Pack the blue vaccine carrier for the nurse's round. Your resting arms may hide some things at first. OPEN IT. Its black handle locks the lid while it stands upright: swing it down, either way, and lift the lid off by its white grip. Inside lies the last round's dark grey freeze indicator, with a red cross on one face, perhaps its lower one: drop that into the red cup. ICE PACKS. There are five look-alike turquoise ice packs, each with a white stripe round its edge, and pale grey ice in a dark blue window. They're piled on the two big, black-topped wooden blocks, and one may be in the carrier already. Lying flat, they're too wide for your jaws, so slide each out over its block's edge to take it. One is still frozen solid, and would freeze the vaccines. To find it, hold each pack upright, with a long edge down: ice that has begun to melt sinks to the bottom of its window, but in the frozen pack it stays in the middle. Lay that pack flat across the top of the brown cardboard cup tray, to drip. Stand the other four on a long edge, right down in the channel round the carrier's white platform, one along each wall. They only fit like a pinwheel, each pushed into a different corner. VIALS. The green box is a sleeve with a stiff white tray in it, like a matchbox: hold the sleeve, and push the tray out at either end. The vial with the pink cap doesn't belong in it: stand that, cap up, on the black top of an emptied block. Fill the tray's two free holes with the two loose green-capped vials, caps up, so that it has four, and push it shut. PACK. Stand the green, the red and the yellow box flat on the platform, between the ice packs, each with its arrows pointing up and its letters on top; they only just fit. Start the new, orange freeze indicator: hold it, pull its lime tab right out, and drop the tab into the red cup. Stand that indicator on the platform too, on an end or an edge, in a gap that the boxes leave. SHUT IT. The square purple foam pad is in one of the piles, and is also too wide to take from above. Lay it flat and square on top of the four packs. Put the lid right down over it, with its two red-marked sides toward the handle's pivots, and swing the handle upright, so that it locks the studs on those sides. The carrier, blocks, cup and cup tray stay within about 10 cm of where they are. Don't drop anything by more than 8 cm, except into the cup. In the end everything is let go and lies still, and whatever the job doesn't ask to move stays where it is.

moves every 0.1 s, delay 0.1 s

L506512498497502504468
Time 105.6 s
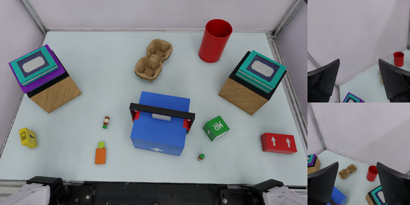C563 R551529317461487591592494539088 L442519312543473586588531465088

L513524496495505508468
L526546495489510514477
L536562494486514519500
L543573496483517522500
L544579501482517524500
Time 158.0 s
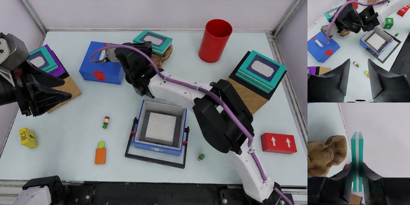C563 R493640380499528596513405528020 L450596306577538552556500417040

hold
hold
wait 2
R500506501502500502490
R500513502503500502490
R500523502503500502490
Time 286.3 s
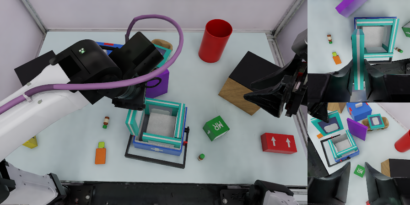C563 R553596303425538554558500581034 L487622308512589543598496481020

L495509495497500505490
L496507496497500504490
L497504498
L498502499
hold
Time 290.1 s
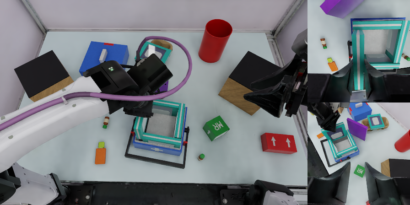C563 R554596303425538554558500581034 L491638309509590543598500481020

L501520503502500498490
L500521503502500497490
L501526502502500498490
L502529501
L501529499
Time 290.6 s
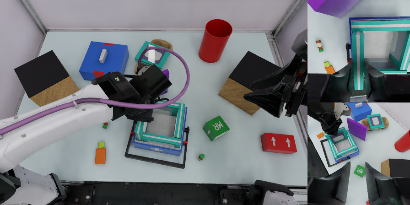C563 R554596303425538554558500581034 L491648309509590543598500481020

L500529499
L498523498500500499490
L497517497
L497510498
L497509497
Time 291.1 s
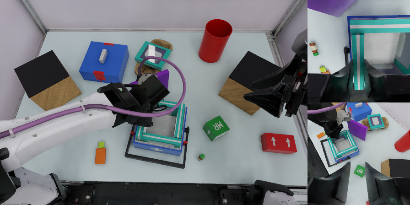C563 R554596303425538554558500581034 L491655309509589544598499481020

L497507497
L497506497
L497506497
L497506497
L497504497
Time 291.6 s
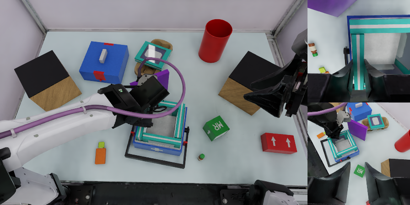C563 R554596303425538554558500581034 L490656309509589544598499481020

L497502498
L497502498
L498502497
L498502497
L498502497
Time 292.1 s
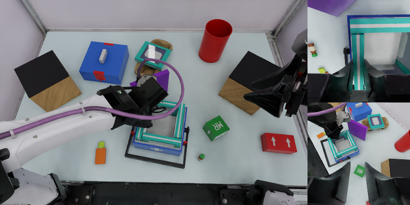C563 R554596303425538554558500581034 L490656309510589544598499481020

L498502498
L498502498
L499502498
L498502498
L499502498
L499502498
L499502498498500502515
L499502498498500502515
L499502498498500502514
hold
L502500501
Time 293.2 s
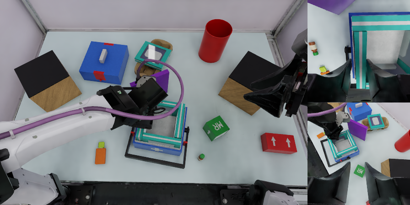C563 R554596303425538554558500581034 L489657308508590543598500481034

L503499502
L503498502
L504492503
L504489503502500498500
L501480501
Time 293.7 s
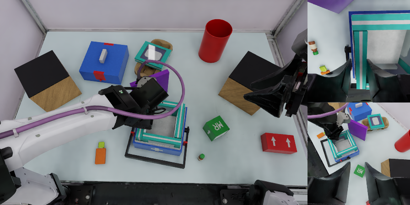C563 R554596303425538554558500581034 L489657308508590542598501481034

L497474497500500500500
L495462497
L496453497
L497460498
L496472497501500499500
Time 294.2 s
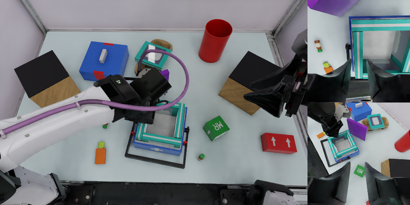C563 R554596303425538554558500581034 L491646309508590543598500481034

L494485496
L494492496
L496491498
L498491499
L499490499
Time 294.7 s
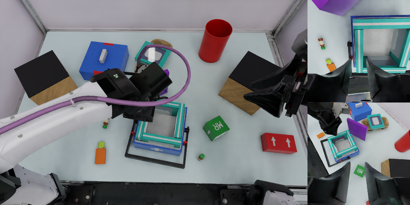C563 R554596303425538554558500581034 L490643309507591542598501481034

L499490499
L499491499
L499493500
L500496500
hold
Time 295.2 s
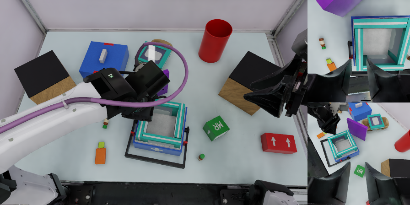C563 R554596303425538554558500581034 L490640308509590544598499481034

L500502500
L500502501
L500502501
L500502501
L500502500
L500502500
L500502500
L500502501
L500502501
R507505503499511501540 L495492502504508498500
R515510507497521502540 L489482503509515495500
R529525507493541504536 L472461499517527490500
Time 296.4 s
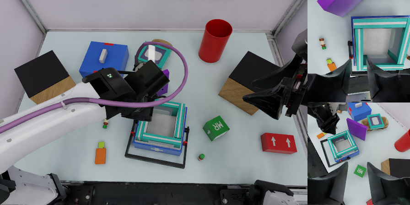C563 R554596303426538556561501580058 L489640308510589544598499479034

R542534508490556506509 L456441496525536485500
R551542506489568508505 L447428491529542480500
R556543506489574510500 L448426486531547479500
R557546504489575509500 L453428485533548482500
R560552502487577509500 L460431485534548484500
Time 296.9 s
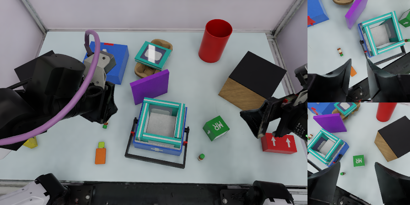C563 R564612300467545583594512531080 L468617305545568558584490446034

R560551500489578508500 L468445490529542487500
R559548497491578507500 L475452492524537489500
R558547493492578505500 L487463493519530491500
R558549492492577504500 L495475494513523493500
R555546492493575504500 L504489493507517495500
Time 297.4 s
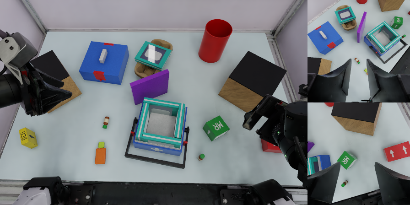C563 R578632299525562574586520454080 L448598307568543559566499425034

R552541492495572503500 L506496494504511496500
R548539491495568502500 L506495495504507497500
R546539490493564501500 L505496497503505497500
R538530491495553499500 L504496498503504497500
R532521494496544498500 L504497498502504497500
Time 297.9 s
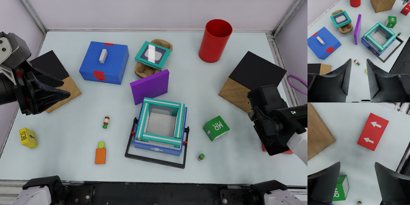C563 R592653296561576520524506403080 L449597307574540554559500419034

R524510496499530496500 L503497498502504498500
R519505495498520495500 L503497498502504498500
R513500494498510495500 L503498498502503498500
R509496495499505495500 L502498499
R508493496499503495500
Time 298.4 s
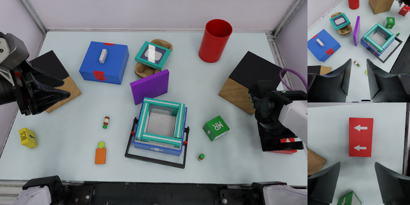C563 R598660295564577497492502400080 L449596306576538553557501418034

R508493496498502495500
R508493495498502495500
R508493495498501495500
R507494496498501495500
R507494498498501496500
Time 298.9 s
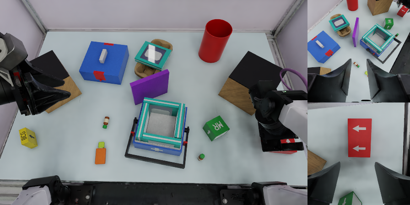C563 R599660294564576495490502401080 L450596306577537552556501417034

R505495499499500497500
R504497500
R502500499
hold
hold
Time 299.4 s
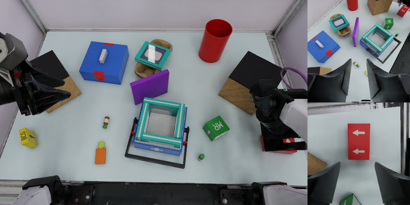C563 R600658294567574494489502401080 L450596306577537552556500417034

hold
hold
hold
hold
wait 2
R502512503502500500500
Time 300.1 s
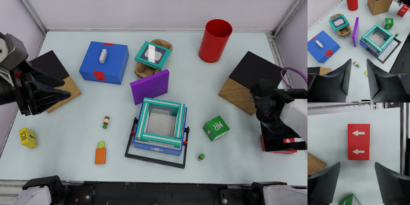C563 R600658294567574494490501401080 L450596306577537552556500417034

R505523505
R508531503
R509534502
R507529500500499500500
R505523499500499500500
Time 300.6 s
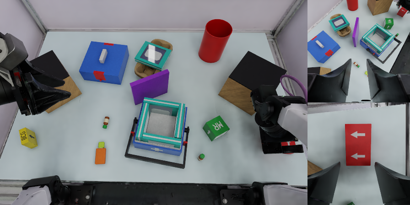C563 R603666294566575494489501401080 L450596306577537552556500417034

R503514501
R501509501
R500506501
R500505499
R500505497
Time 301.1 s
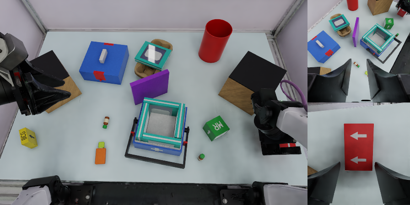C563 R604670294566575495490503401080 L450596306577537552556501417034

R500505497
R500504497
R500503498
hold
hold
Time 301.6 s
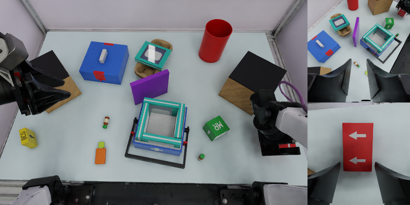C563 R604671293566575494490501401080 L449596306577537552556501417034

hold
hold
R500499500500500500460
R500499500500500500460
R500499500500500500460
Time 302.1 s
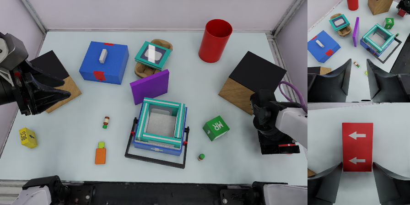C563 R604671293566575494490501401060 L449596306577537552556501417034

R500499500500500500460
R500499500500500500460
R500499500500501500460
hold
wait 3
R499487498499500501490 L508507488503508501527
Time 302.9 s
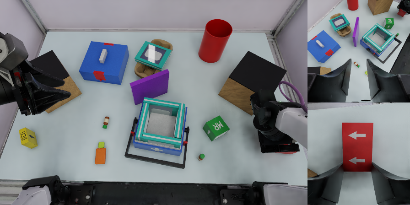C563 R604671293566575494490501401060 L449596306577537552556501417034

R498474496497499501490 L516513477507516501527
R494457493496498503490 L527527460512529502519
R490445494498496505490 L537535445515540502500
R474438485498489511490 L544541440518546502500
R458438474496483518490 L546542440519548501500
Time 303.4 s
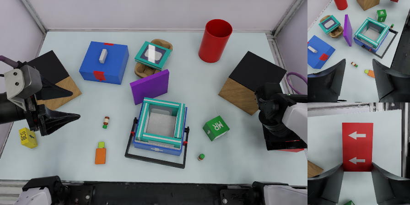C563 R603660293566575494490500400060 L455606297585537538537510408060

R439442465495475525490 L545542441519548501500
R428446461495470530490 L544541443519546500500
R419455458495467533490 L543540443517545499500
R415462457495465535490 L542538444516543498500
R409468460497463537490 L536532452513537499500
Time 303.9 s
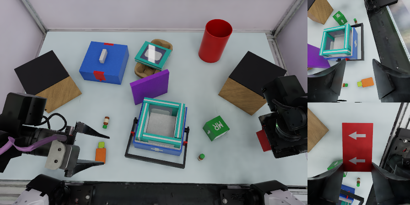C563 R583638286544589515522506403060 L471626273592539489477527406060

R405470463499463539490 L531529461511531500500
R403477462499462540490 L521521475507520500500
R401481461498462541490 L514516484504513501500
R399483460498461542490 L507507492501506501500
R395483462499460544490 L503502495500503501500
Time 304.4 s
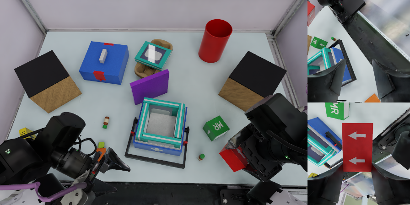C563 R551630272496597525563522425060 L480636258582541461446537425060

R393489461499459544490 L501500496
R392492460500457544490 L500501496
R396498461500459544490 L500501496497501501500
R401502462500460544490 L500501496497501501500
R416506466500465538490 L500502495497501501500
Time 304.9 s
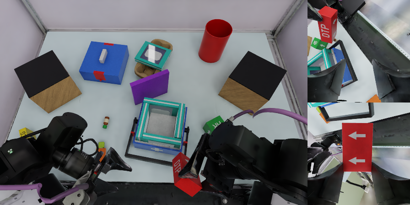C563 R517635257447585507577551462060 L481636258582542461445538426060

R429507469500469533490 L500501495
R449500476500477526490 L500501496
R465494481500483521490 L500500498
R476485486500488517490
R483484488500490514490
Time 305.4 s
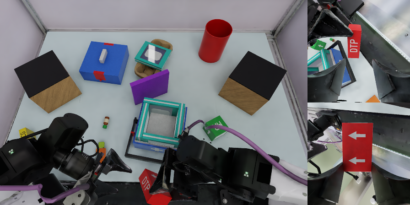C563 R502644252434575494574563477060 L481636257581542460444536425060

R487486488499491512490
R490488488499492510490
R492489488498492509490
R492489488498492508490
R493490489499493508490
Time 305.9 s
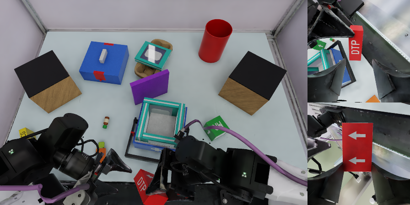C563 R501643251432573492572566479060 L481636257581542460444536425060

R494491492499495506490
R497494495499497504490
R498496499
R499497500
hold
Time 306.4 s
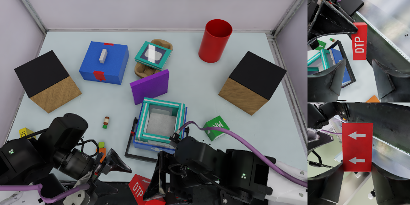C563 R499641249428568487569570482060 L481636257581542460444536425060

hold
R501500502
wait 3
L505503501501499499500
L511506502501497498500
L516512501500497498500
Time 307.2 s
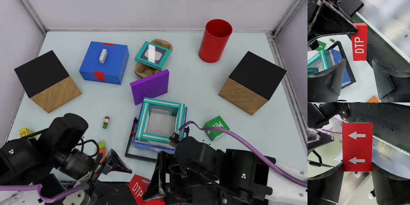C563 R499641249428568487569570482060 L481637256581541459444536425060

L519515504501496498500
L520514507503495499500
L521514509504494499500
L518512508504495499500
L515511507503495499500
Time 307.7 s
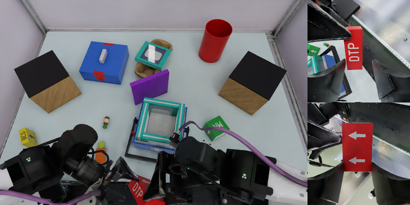C563 R499641248428568487569570482060 L486643252580539455442534426060

L511506509503495499500
L508503509504495499500
L505501510504495500500
L504501510504495500500
L504501509504496500500
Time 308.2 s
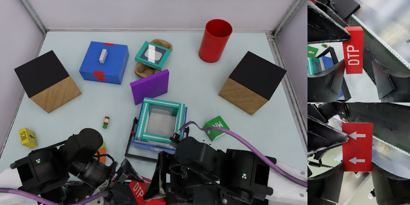C563 R499641249428568487570569482060 L488645252580539455442533425060

L504501509504496500500
L503501508503496500500
L502501506502497500500
L501501503
hold
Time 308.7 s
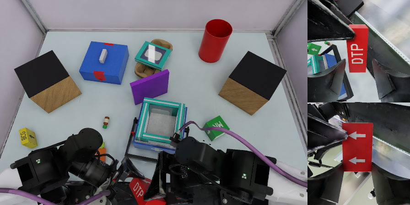C563 R499641249428568487570569482060 L489645254582541459445535424060

hold
hold
hold
hold
L500499499500501500460
L500499499500501500460
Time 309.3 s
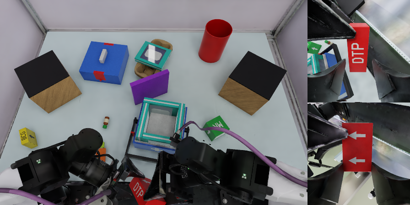C563 R499641249428568487570569482060 L489646254582541460445535424049

L500499499500501499460
L499499499500501500463
L499499499500501500463
L499499499500501500463
hold
